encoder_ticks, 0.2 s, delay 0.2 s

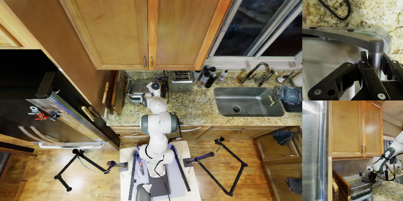R joints -19 8 11 -134 -3 160 -85, 589 -76 180, 30 -3 -95, -93 19 -30, 21. Camera -121 54 1436, 46 -6 -89, -14 -99 0
1836,2139,2173,528,2013,3863,1084,21

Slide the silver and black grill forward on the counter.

1840,2031,2169,434,1990,3834,1179,0
